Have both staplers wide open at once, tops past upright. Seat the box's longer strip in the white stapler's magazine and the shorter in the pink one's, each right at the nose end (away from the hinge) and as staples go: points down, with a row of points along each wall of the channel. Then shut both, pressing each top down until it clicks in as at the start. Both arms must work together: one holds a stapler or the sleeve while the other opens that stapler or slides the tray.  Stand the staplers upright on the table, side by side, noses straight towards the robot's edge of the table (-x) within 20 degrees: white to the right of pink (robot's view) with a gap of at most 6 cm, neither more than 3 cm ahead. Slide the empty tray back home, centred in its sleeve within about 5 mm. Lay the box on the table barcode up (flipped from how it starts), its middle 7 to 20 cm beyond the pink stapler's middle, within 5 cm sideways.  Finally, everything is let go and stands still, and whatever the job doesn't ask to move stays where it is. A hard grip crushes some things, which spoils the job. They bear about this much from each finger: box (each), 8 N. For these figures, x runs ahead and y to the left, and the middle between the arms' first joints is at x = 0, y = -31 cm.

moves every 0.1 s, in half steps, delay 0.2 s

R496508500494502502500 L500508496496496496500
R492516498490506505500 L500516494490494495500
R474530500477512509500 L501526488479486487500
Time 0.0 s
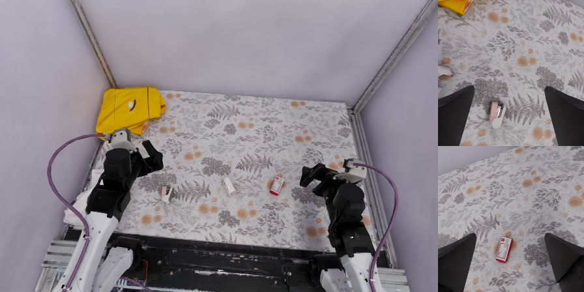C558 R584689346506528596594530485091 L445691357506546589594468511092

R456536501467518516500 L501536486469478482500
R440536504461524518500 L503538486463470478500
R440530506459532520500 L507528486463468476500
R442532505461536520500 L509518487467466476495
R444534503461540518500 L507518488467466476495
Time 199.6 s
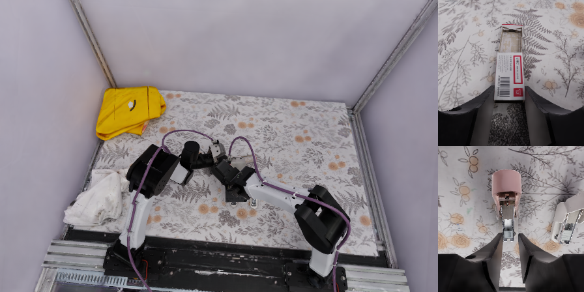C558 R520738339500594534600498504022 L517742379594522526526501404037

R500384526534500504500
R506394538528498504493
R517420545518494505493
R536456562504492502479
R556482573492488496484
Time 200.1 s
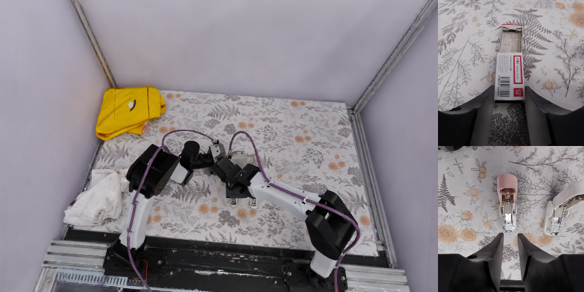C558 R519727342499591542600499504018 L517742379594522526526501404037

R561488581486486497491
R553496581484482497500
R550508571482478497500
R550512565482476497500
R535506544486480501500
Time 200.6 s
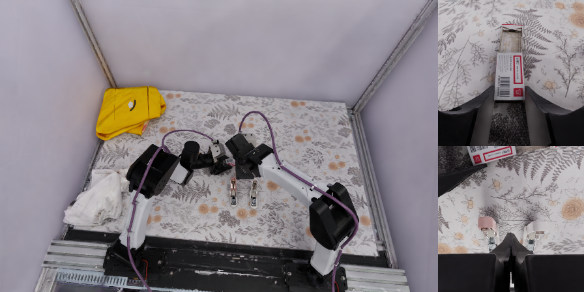C558 R529723357500592540600499504000 L517742379594522526526501404037

R537504548488482501500
R537506550488482501500
R544508566486480501500
R537508552488484503500
R543514550486484501500
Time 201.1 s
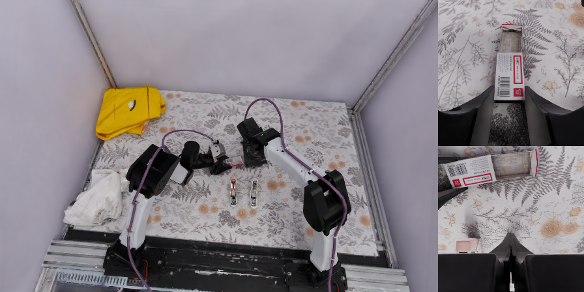C558 R537725369498595532599498511000 L517742379594522526526501404037

R541516546486482501500
R542516562486480501500
R533514544488484503500
R537526542484486501500
R532530536484484501500
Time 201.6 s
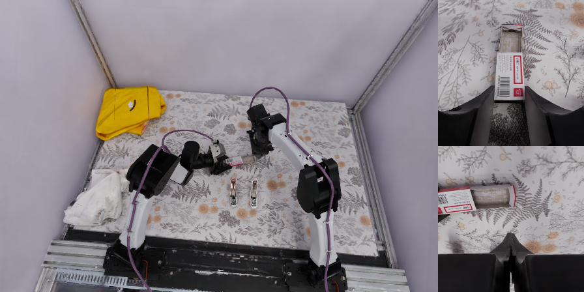C558 R544729381497597526599498517000 L517742379594522526526501404037

R525530547486484503500
R520528531486486503500
R515530509488490503500
R504526498492492502500
R494522496496492504500
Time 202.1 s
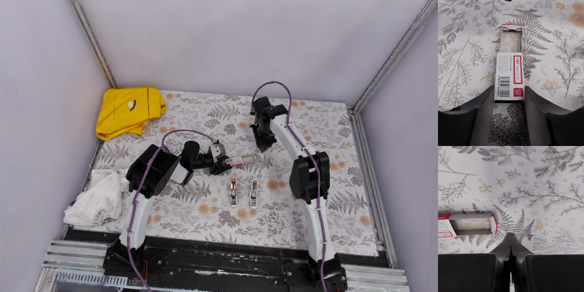C558 R549736391498598519598498521000 L517742379594522526526501404037

R492524500496494504500
R494526500496494504500
R492530500496494504500
R490526501500494504500
R490520501502494506500
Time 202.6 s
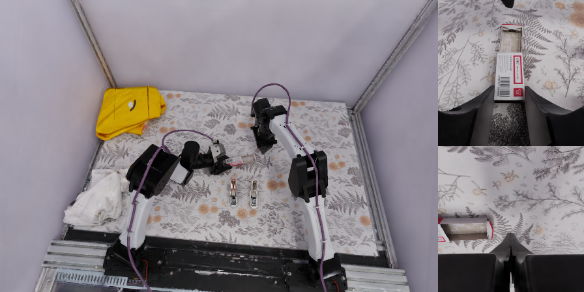C558 R550739390498599516598498522000 L517742379594522526526501404037

R488522499502494506500
R486516499502494506500
R486504503504494506500
R484498505504494506500
R486496503504494506500
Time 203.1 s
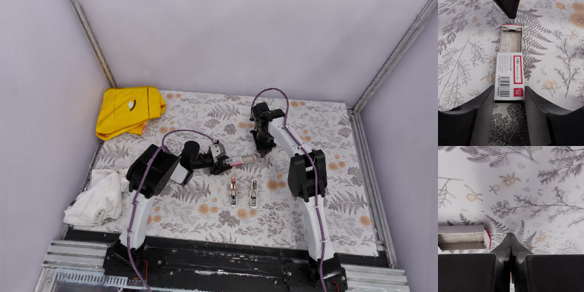C558 R550744389499599514598498522000 L517742379594522526526501404037

R488496501502494506500
R488496501502496506500
R488494501502496506500
R490494501502496506500
R492492500502496504500
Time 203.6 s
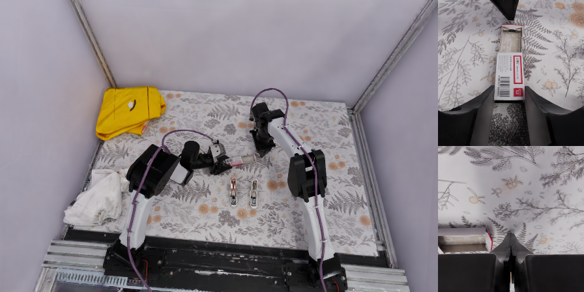C558 R549744390498599515598499522000 L517742379594522526526501404037

R494490502
R496488504
R496488502
R496488502
R498488502
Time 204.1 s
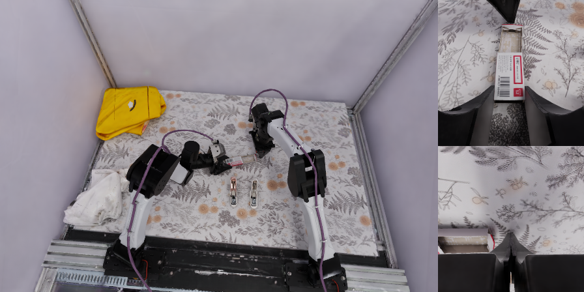C558 R549745389497599514597500524000 L517742379594522526526501404037

R500490502
R502490502
R502490504
R504492502
R504498502
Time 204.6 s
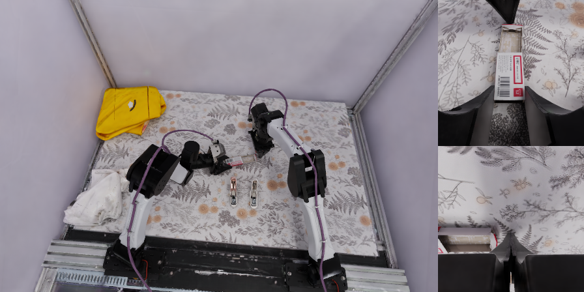C558 R548744390496599515597501524000 L517742379594522526526501404037

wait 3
R488500495
R473500490
R461500486
R451500481
R453500481
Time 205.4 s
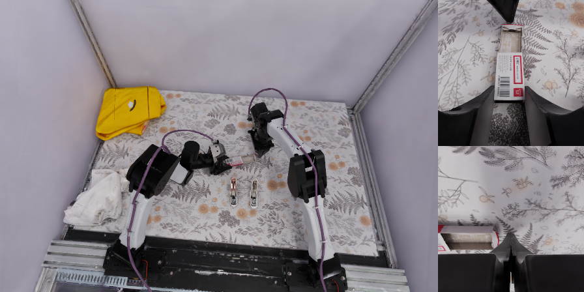C558 R547744389495599515597501525000 L517742379594522526526501404037

R459500482
R465500486
R471500488500506498500
R481500491500506498500
R483500491500506498500
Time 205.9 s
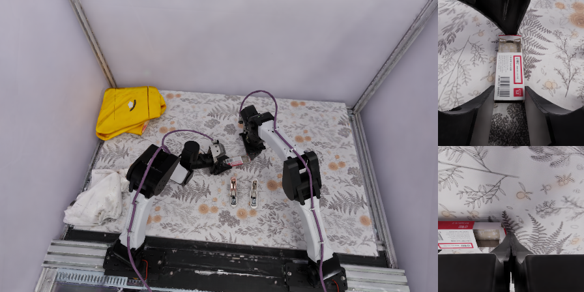C558 R538744386494599515596501527000 L517742379594522526526501404037

R486500493502506498500
R486500493502506498500
R483500491
R481500491
R488500493
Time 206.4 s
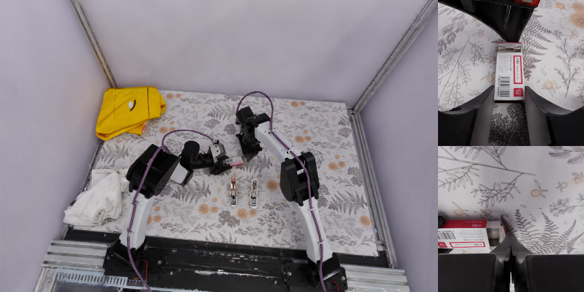C558 R535744385494599515596502526000 L517742379594522526526501404037

R492502494
R494502496
R496502496
hold
hold
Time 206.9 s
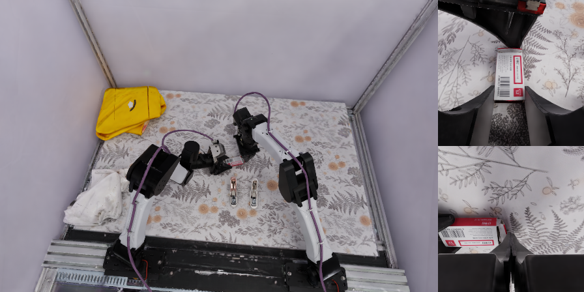C558 R532743383494599515597502526000 L517742379594522526526501404037

hold
hold
hold
hold
hold
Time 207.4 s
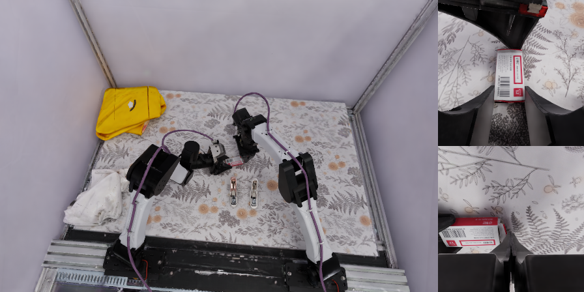C558 R532744383495599515597501525000 L517742379594522526526501404037

hold
hold
hold
L500500500500500500516
L500498500500500500516
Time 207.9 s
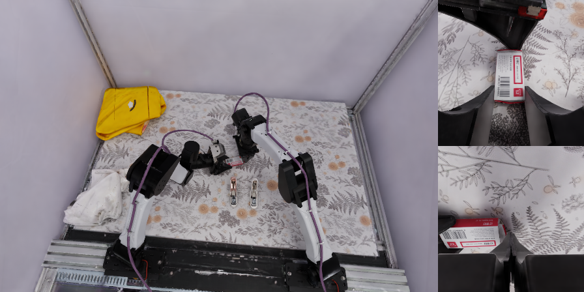C558 R532744383496599516597500524000 L517742379594522526526501404037

L502500500500500500513
L506498494
L506498494
L506498496
L504498498
R506498504 L494494494
R510494505 L486490493
R512490507 L463478488498498500500
R517484509 L451468483498498500500
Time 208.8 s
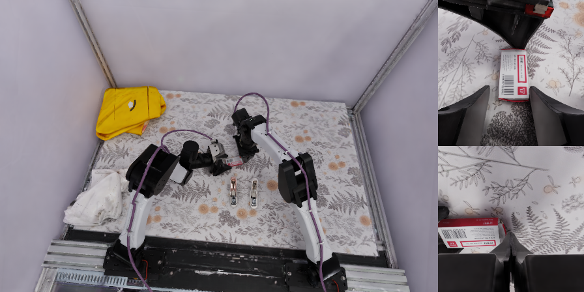C558 R532744383496599516597500524000 L516742380594522528528502404052

R519468509498498500500 L439460478498484500500
R521452511 L438456476500472500500
R517440511 L444452471502460498500
R514442503 L450448473504450498500
R505452484494504498514 L453446479506444496500
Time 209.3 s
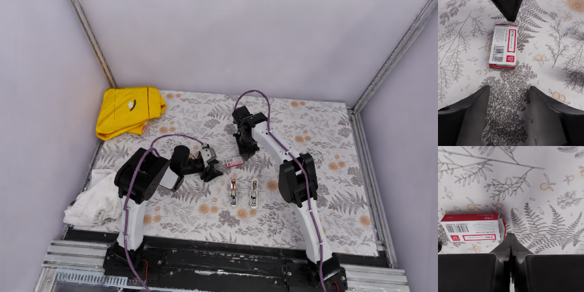C558 R532738385495598518597501524000 L504742371589529534537497407052

R496456468492506498505 L455442481508440496500
R483464455492510498505 L465438478512438491500
R473460448494514498500 L471436478513434489500
R458460438496518500505 L488436469515434487500
R454468431496520498505 L500436462519432485500
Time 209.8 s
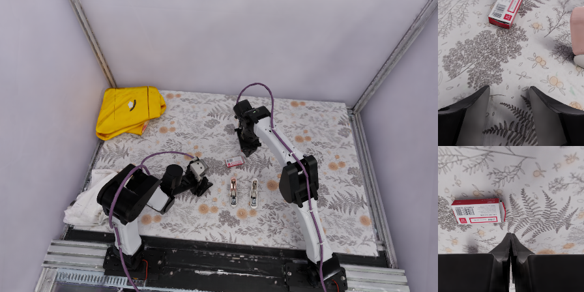C558 R532731383495598517598501522001 L494742359574538555560498420052

R471486446494518498500 L505436488519446481500
R479498455494518496500 L513440487521448479500
R486506463494518496500 L519444483519446477500
R488508463496518496500 L522446471521446477500
R482504461498516496500 L533452454519448475500
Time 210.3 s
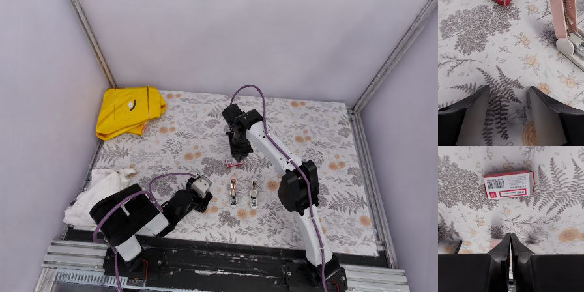C558 R523725373495598517599502515003 L494742347555540574579505439052

R474498461500516498500 L529458452516446473500
R470494466502516500500 L529462452514442473500
R481498479502512500500 L551464455512444473500
R493504490500510500500 L566464460512444473500
R500506502500508500500 L570466464510446473500
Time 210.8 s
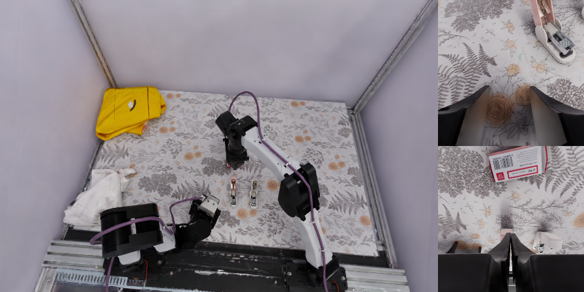C558 R519725365498599516600501508003 L498741333538534586590511457052

R504508506500506498500 L549466479510458473500
R506506506 L544472497508464473500
R506506506 L541474512508468473500
R506506506 L559478513508474473500
R504506504 L565480510506480474500
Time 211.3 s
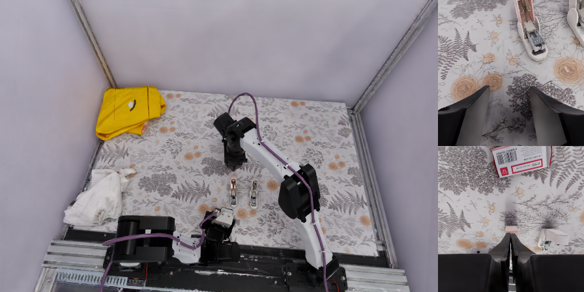C558 R518724364498599516600501505003 L507741326519530594597512477052

R502506502 L560482506504484474500
R500506502 L558484505502488474500
R500506500 L556484503500490474500
R500506500 L556486501498492474500
R500506500 L558488501498494474500
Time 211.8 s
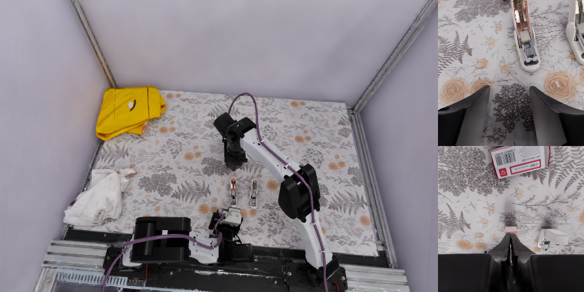C558 R518724364499599516600501504003 L512741328508526596598513488052

R500506500 L560490500498494474500
R500506500 L558490501498496472500
R500506500 L552490499496498472500
R500506500 L548490499494498472500
R500506500 L548490497494500472500
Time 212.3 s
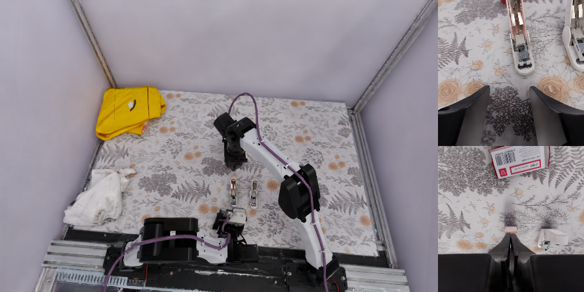C558 R518724364499599516600500504003 L514741328504524597599514492052

R500506500 L550490497494500472500
R500506500 L548490497494500472500
R500504500 L546490499496500474500
L536490500499500478500
L524488503501500484500
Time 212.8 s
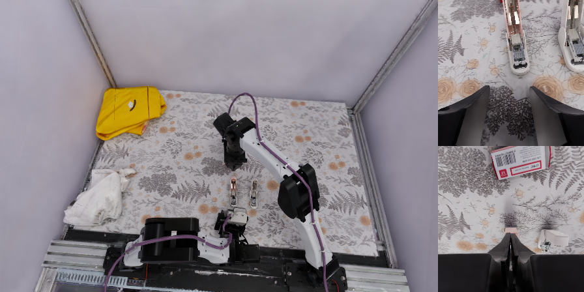C558 R518725364499599516600500504003 L516741328505525597599510492052

L514488503503498488500
L508486504504498494500
L502488504504498496500
L498490504
L496492504
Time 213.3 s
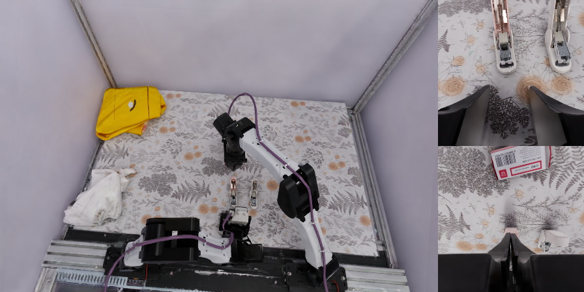C558 R518725364499599516600500504003 L520741327507527596600502492052

L494492504
L494492502
L494492502
L496494502
L496494502
L496496500
L496496500
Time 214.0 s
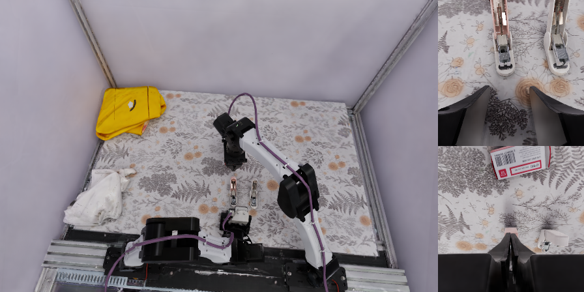C558 R518725364499599516600500504003 L520741328507526596600501493052

hold
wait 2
R498506500 L497502510500498502500
R496514502 L497504520500494502500
R498534496 L496506536500488502500
R500552492500498500500 L497510550500484500500
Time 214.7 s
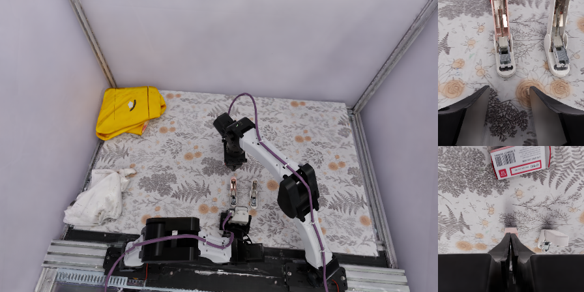C558 R518725364499599516600500504003 L520740328506526596600501493052

R502552492 L503510552500484500500
R498528496 L503516550500486504500
R492502508506498506500 L504518530500492506500
R492496508506498506500 L505516514500496506500
R494496502504498504500 L506514502
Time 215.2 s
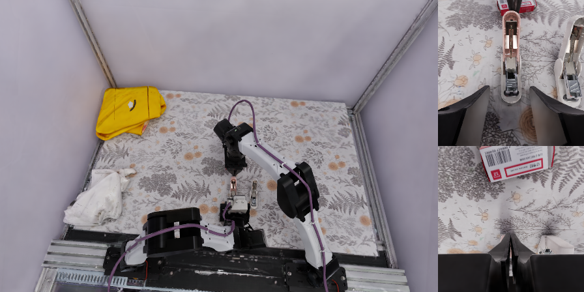C558 R519732363501599514600499504003 L518740338496525597600499504052

R496496500 L508514500
R498496498 L506516498
R498492498 L506516498
R498490500 L504514498
R496486500 L502508498
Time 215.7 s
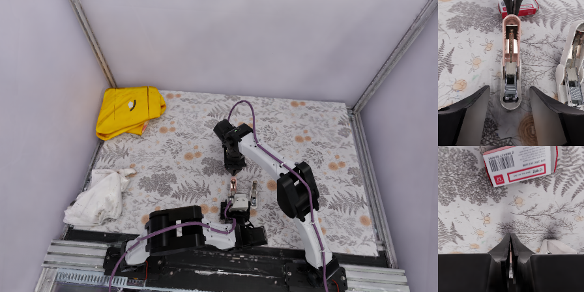C558 R519733363500599514600499504003 L519740339495525597600500505052

R498486500 L502502500500500500463
R498488500 L502500500500500500463
R498494498 L502500500500500498472
L500500500500500500489
L500500500500500500489
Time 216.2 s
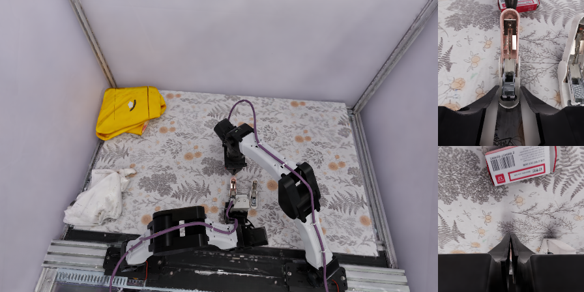C558 R519732364499599516600500504003 L519742339495525597600502505027

L500500500500500500489
R499500484
R500498472
R499490450
R496476438
R494474430
R492480428504504504500
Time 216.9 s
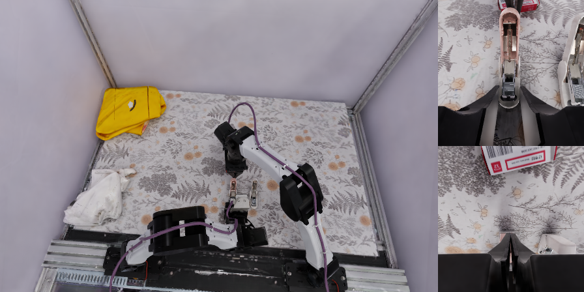C558 R520732359500599514600499506003 L519742339495525597600502505027

R494500438502508504500
R495518448502508502500
R496526462502508502500
R495522480502508502500
R493520490504508502500
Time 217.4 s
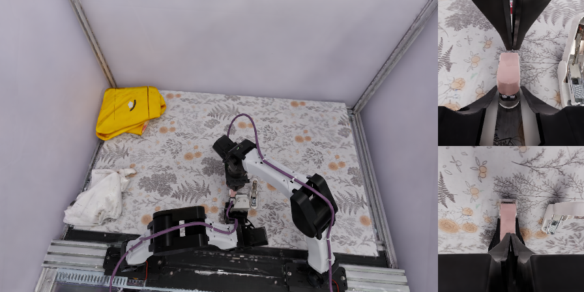C558 R520729345499599514600500508003 L519742339495525597600502505027

R494516496504508502500
R496518494504508502500
R498516492504506500500
R498520492502506500500
R499524490
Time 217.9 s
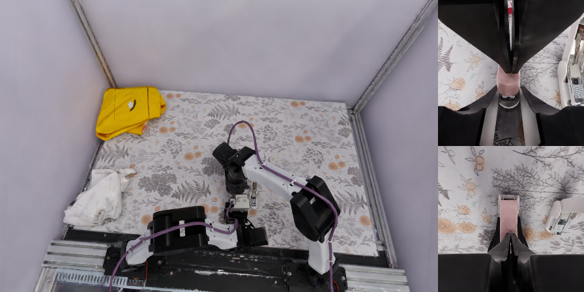C558 R520733342498599515600501507003 L519742339495525597600502505027

R501528488
R501526488
R502520492
R500512496
R500514496
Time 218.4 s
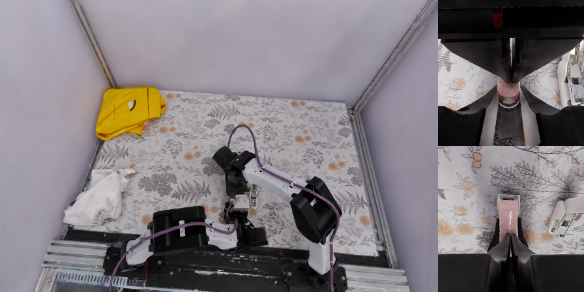C558 R520735340498599516600501507003 L519742339495525597600502505027

R500516496498506498500
R502516496498506498500
R502514496
R502514496
R500510498
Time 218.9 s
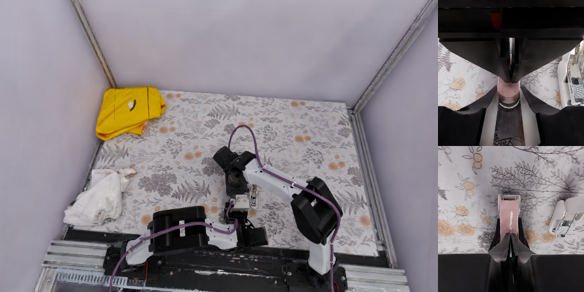C558 R520735340498599516600502505003 L519742339495525597600502505027

R502508498
R500508498
R500508498
R502508498
R502508500
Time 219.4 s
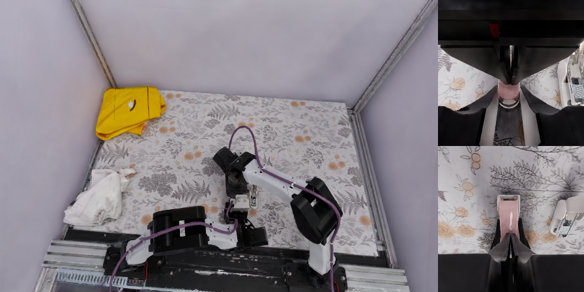C558 R519735340498599517600501504003 L519742339495525597600502505027

R502506500
R502506500
R502506500
hold
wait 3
L500500500500500500527
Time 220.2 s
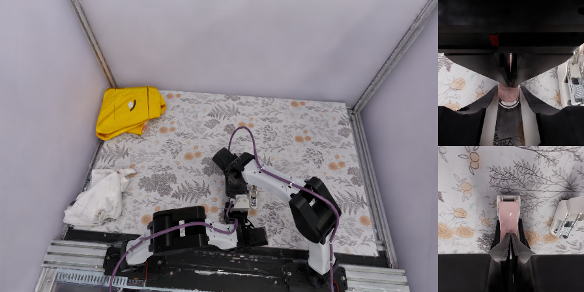C558 R519736340499599516600501504003 L519742339495525597600502505027

L500500500500500498527
L500500500500500500523
hold
hold
hold
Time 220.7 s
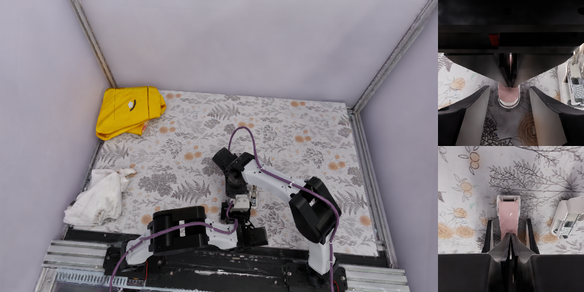C558 R519736340499599516600501504003 L519742339495525597600502505053

hold
R502492498 L496498492
R502484496 L493498486
R502464498 L490492471
R502446498 L491486454
R514438505500502500500 L504476436
R527438512502504500500 L514470427500502498500
R549440519502508500500 L537478444500506500500
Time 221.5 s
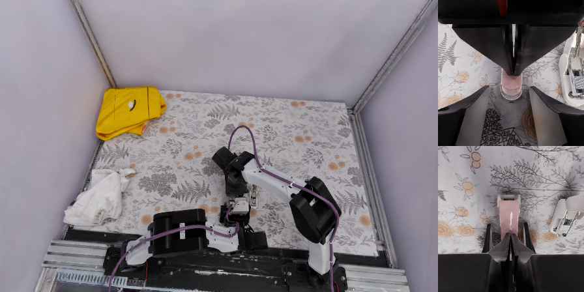C558 R519735340499599516600501504003 L519741335495525597600502505053

R560432535504510502500 L548494465500512506500
R565422544506510504500 L561504484500516508500
R542424536508506508500 L546506495500512508500
R537430546510500507500 L556506503500514504500
R535438552508498508500 L557508509500516502500
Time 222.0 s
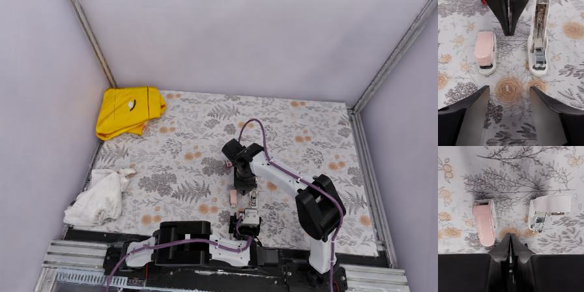C558 R530731345503599512600497496003 L529739325503525597600501497053

R538444560508496506500 L561510512500516500500
R531452550508498506500 L549510511500514500500
R525470543504496502500 L529512508498510502500
R516486533 L512512505498506504500
R512490535 L504512502496504504500
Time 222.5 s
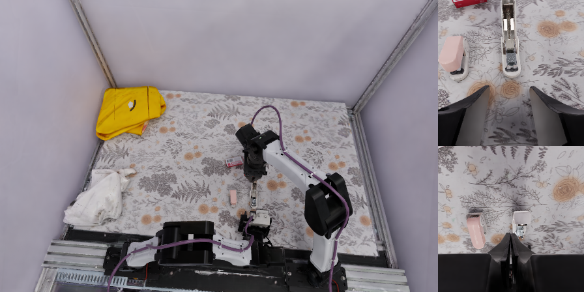C558 R537725354501599516600500495003 L538738326510523597599500490053

R512490533 L498514500496502504500
R516484529 L496516500496502504500
R512480527 L496514500
R508480526504498504500 L496512500
R505480524 L496510500
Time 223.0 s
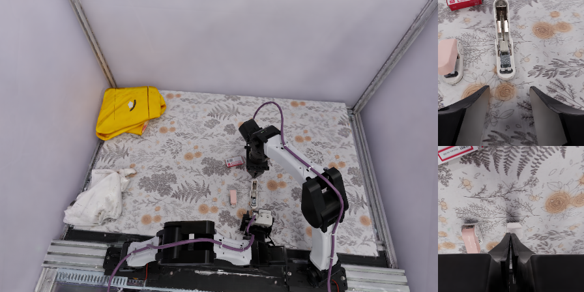C558 R538727359502599514600499497003 L539739327511523597599501489053

R507482524 L498506500
R505482522
R503480518
R501478512
R499476510
